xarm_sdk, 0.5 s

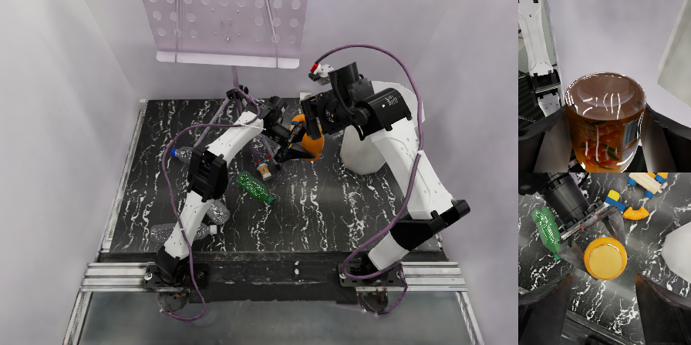R 323 -124 349, 62 31 -72, 45 -89 1, 66. L 328 -128 234, -47 -83 -30, 88 -48 -6, 61. Camera -182 25 950, 51 2 -86, 0 -100 -2
right.set_servo_cartesian([323.1, -124.4, 349.1, 179.4, -43.9, 27.0])
right.set_gripper_position(604)
left.set_servo_cartesian([328.0, -128.3, 233.6, -169.1, 72.4, 71.7])
left.set_gripper_position(564)

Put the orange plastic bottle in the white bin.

right.set_servo_cartesian([339.8, -116.9, 304.6, 180.6, -43.5, 26.1])
right.set_gripper_position(606)
left.set_gripper_position(189)
